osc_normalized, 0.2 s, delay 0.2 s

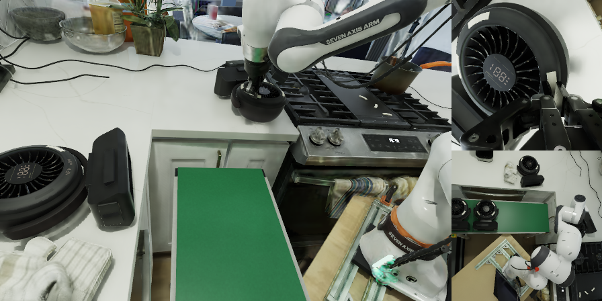R 555 -12 135, 12 -43 -90, -23 86 -45, 11. Camera 180 637 486, 44 -64 -63, -74 -66 15

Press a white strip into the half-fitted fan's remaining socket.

[0.003, -0.012, -0.028, 0.000, 0.000, 0.000, 1.00]
